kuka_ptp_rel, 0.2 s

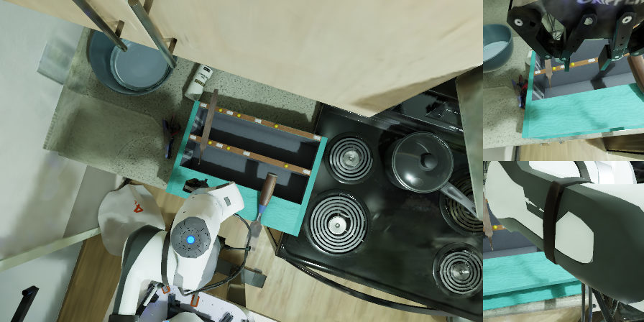R joints 3 -9 4 -130 2 134 8, 545 72 278, 23 5 -97, -2 -100 -6, 49. Camera 597 6 1172, 4 2 -100, 35 -94 0

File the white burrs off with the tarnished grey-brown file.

PTP_REL {A1 0.59, A2 4.54, A3 0.90, A4 3.58, A5 -2.45, A6 0.55, A7 1.59}
GRIP(49.6)
